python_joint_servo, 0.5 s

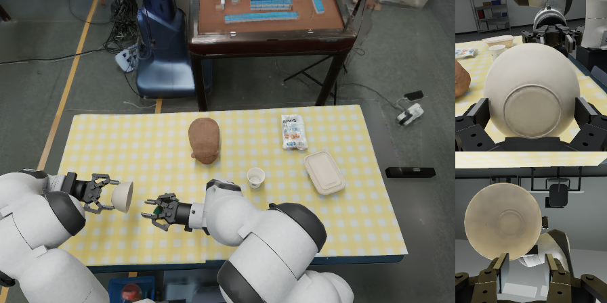R joints 47 19 -9 -144 140 102 -32, 365 222 183, 21 98 0, -98 21 0, 36. L joints 22 35 18 -109 -50 71 119, 430 351 164, -14 -96 -24, -98 16 -8, 82. Camera 79 -49 1147, 45 -2 -89, -7 -100 -1
right.servo_j([0.813, 0.333, -0.149, -2.517, 2.443, 1.773, -0.560])
right.gripper.move(0.036)
left.servo_j([0.376, 0.608, 0.319, -1.900, -0.867, 1.237, 2.082])
left.gripper.move(0.082)

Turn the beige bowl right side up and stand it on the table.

left.servo_j([0.452, 0.668, 0.285, -1.927, -1.030, 1.102, 1.981])
left.gripper.move(0.042)
